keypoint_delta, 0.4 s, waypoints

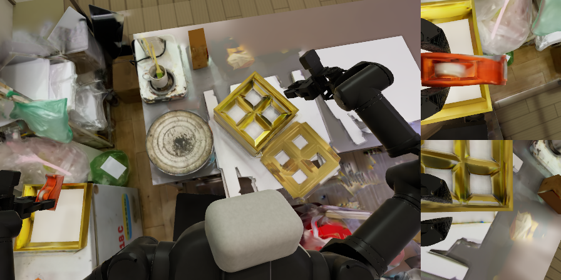R 315 898 423, -32 88 34, 72 0 69, 22. L -628 951 -10, 5 98 19, 99 -2 -16, 47. Camera 1102, 0 97 23, 100 0 0

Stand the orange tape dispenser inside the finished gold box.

R500500500504500503497500497 L501498420445502507533499484
